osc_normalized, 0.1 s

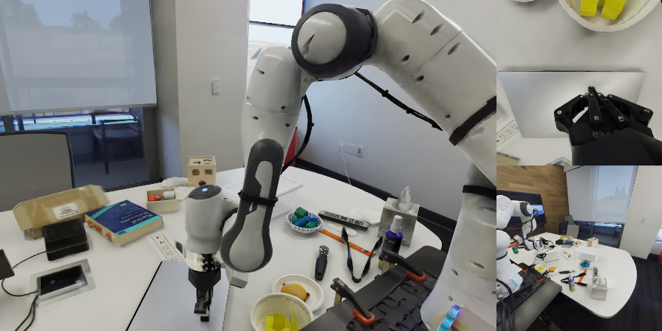R 426 298 33, 0 -1 -100, -77 64 -1, 3. Camera -93 583 650, 74 -57 -34, -60 -80 4

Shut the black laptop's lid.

[-0.015, -0.018, 0.127, 0.000, 0.000, 0.000, 0.02]
